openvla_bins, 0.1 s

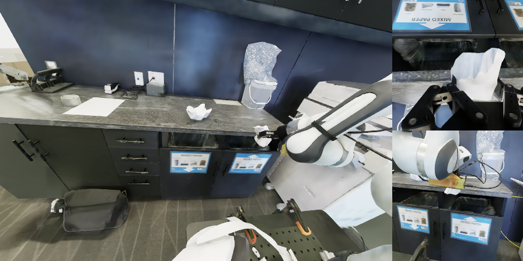R 378 37 667, -23 20 95, -97 -10 -21, 63. Camera 376, 12 -83 -54

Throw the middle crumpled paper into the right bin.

133 137 135 128 126 128 147
